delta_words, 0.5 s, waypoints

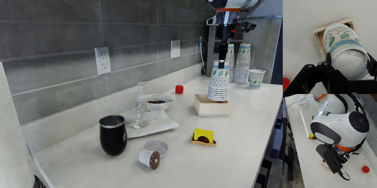R 346 148 816, -2 100 0, -40 -1 -92, 59. Camera 368, -1 31 95, 100 4 0

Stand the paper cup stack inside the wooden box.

R left 28 up 10 away 11 cw 1 tipright 1 close 1
